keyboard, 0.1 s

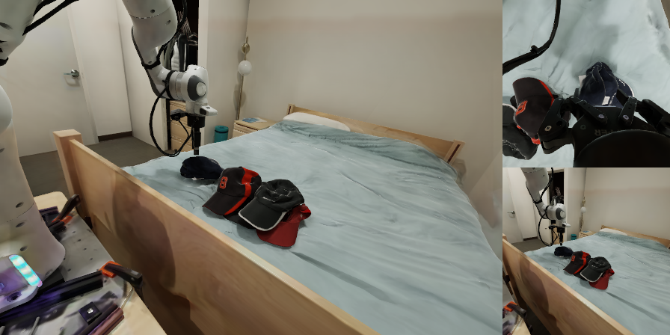R -206 353 851, 1 100 -8, -33 8 94, 88. Camera 482, 6 42 91, 99 -14 0

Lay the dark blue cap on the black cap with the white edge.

> f7
